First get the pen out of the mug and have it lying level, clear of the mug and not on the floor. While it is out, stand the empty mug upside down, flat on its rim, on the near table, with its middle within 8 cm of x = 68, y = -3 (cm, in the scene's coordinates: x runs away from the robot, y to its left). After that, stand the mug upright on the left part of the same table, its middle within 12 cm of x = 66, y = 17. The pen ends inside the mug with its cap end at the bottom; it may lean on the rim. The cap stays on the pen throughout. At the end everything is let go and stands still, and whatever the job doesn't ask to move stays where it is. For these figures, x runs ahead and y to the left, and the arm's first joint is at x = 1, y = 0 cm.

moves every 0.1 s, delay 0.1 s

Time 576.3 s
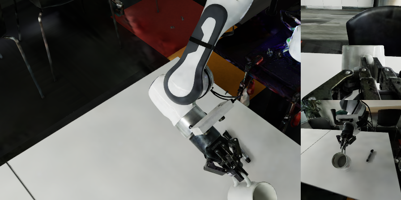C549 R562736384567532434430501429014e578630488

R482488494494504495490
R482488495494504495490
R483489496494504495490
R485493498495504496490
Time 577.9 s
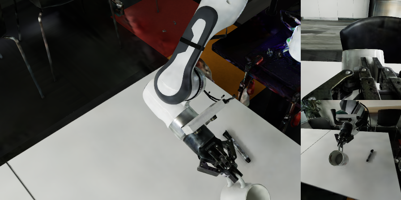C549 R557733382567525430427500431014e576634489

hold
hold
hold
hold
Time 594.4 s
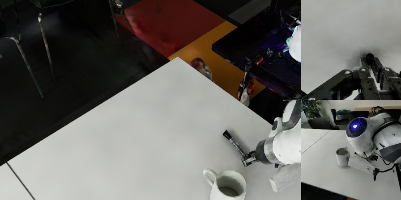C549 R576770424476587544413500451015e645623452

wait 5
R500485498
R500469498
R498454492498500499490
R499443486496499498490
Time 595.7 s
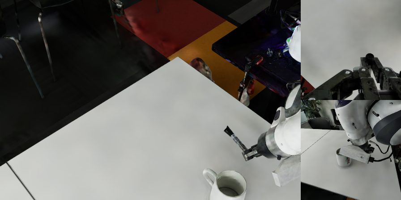C549 R572749412479591536412498453014e643612459

R485446449487496491490
R486449445486496490490
R488451443486496489490
R489452442486495489490
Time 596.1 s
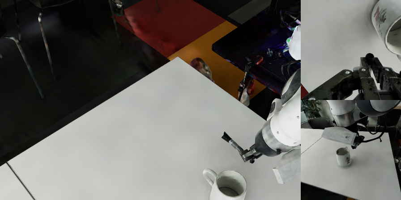C549 R566731394486597521413498451014e637608463

R489454444487495490490
R489457446487495491490
R491465455489496492490
R493472463491496493490
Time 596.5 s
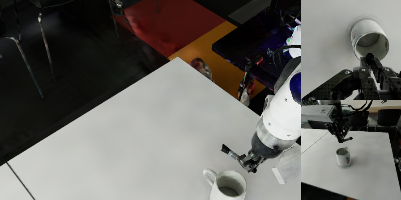C549 R563719381493599509414499450014e633607464

R496484476495497495490
R499494486498497497490
R500502492499497498490
R501505494
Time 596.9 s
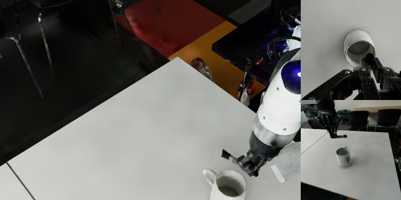C549 R561714376496600505414499449014e630608465

R501505496
R500504496
R500502497
R499501498
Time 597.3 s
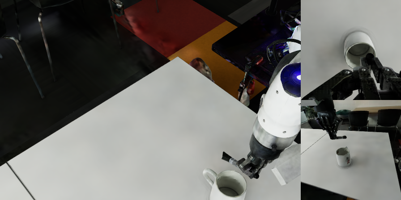C549 R562715375497600505415500447014e630608464

hold
hold
hold
hold
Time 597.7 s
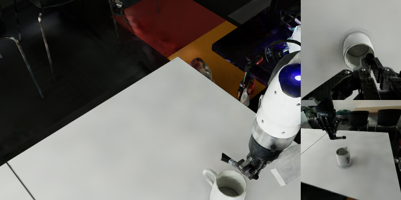C549 R562715375497600505415500447014e628609464

hold
R501501499492501495490
R502501498483501490490
R501501499475500486490
R501499504471500484490
R503496508469501483490
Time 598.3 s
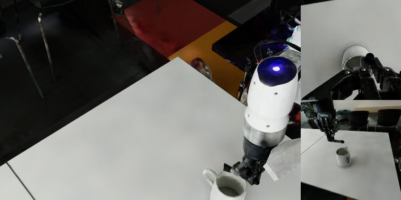C549 R561717371512598485415502447014e624607467

R506494508469501483490
R506499510472501485490
R505506512476501488490
R501519516484501493490
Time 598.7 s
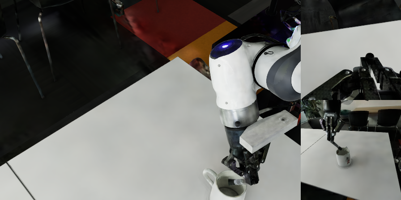C549 R561718372531583454416502446014e616605473

R499531520491502497490
R497540521497502500490
R495547521
R493549520502502502490
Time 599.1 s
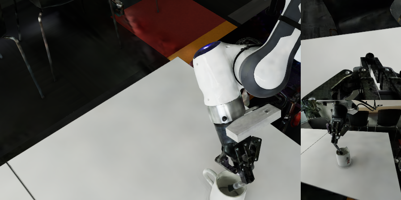C549 R560727376534578448416501446014e611607474

R491548520502502502490
R491541518502502503490
R492533515502502503490
R493523511502501503490
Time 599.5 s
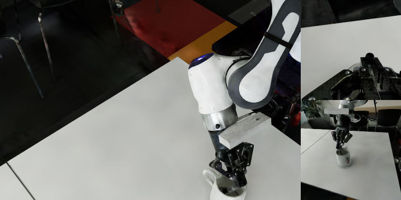C549 R559738380534579449416501446014e608611472

R495516508501501502490
R495510506501502502490
R495508505501502502490
R496507505502502502490
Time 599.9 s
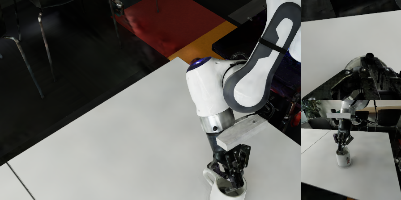C549 R558740381534579448416501446014e607612472

R496506504502502502490
R497506504502502502490
R497506505502502502490
R498506505502502502490
R499505504
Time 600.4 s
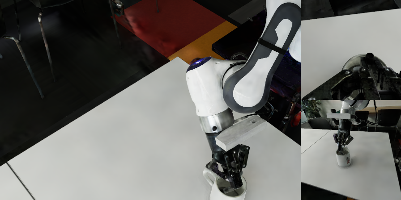C549 R557741381532579449415500447014e606612471

R501503504
R502501503
R502499502
R502498501
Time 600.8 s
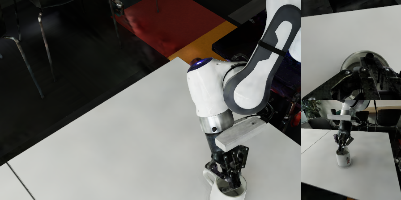C549 R557742382532580449415500447014e606613471

R502498501
R502498501
R502498501
R502497501
R501498501
R501498500
hold
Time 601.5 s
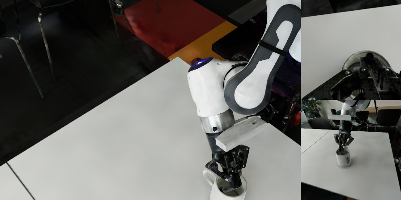C549 R558742382532580449415500448014e607612471

hold
hold
hold
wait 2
R499500501500500500526
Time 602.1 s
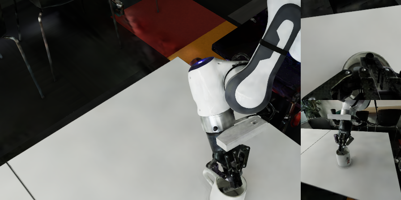C549 R558742382532580449415500448014e607612471

R499500501500500500526
R499500501500500500525
R499500501500499500515
R499500501500499500505
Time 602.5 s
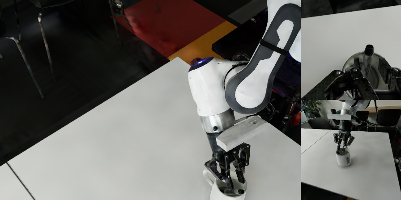C549 R558742382532580449415500448040e607612471

hold
hold
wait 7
R499490502502500501500
R498479503504500502500
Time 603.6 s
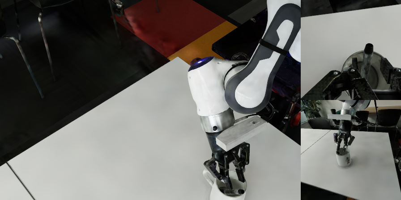C549 R557742382531580450415500447039e607611472

R498467504506500503500
R500459504508501504500
R503454505511502505500
R505452506513502506500
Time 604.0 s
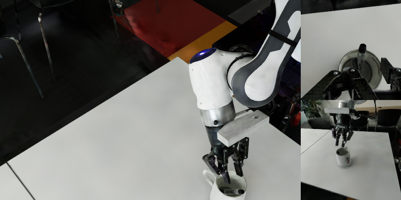C549 R554732383527586456416499446039e611607474

R506452506514502507500
R507454505514502507500
R507462505512503505500
R506469504510503504500
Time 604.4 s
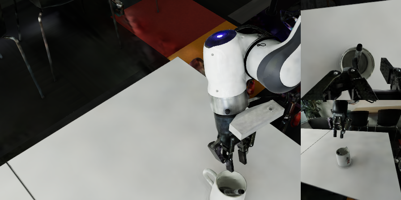C549 R555717384519593468416499446039e618601477

R504482504507502502500
R502492502504502501500
R502499501
R502501500
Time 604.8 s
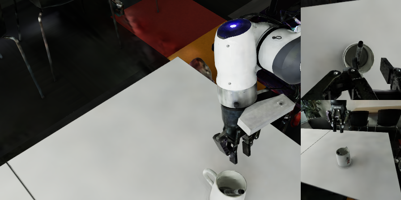C549 R555713385516595473416499446039e621599479

R502501499
R503501499
R503501499
R502501499
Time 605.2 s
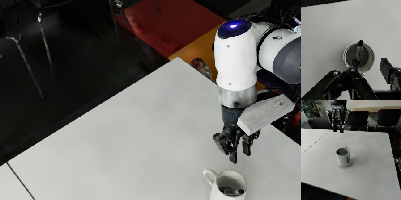C549 R556713385517595473415500447039e621599479

hold
hold
hold
hold
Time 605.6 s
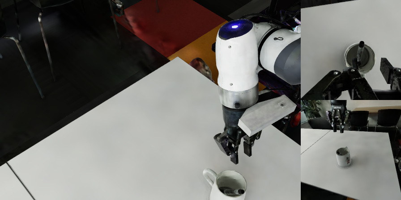C549 R556713385517595473415500447039e621599479

hold
hold
hold
hold
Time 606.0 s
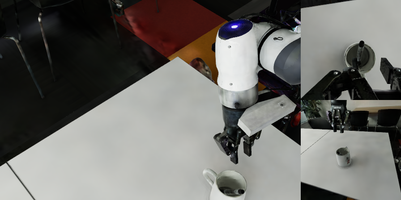C549 R556713385517595473415500447039e621599479

hold
hold
hold
hold
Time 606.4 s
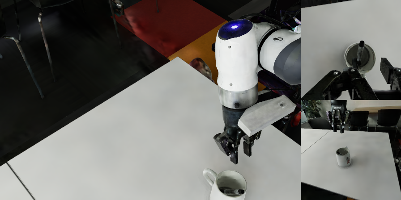C549 R556713385517595473415500447039e621599479

hold
hold
hold
hold
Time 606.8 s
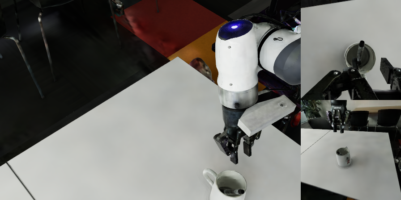C549 R556713385517595473415500447039e621599479

done
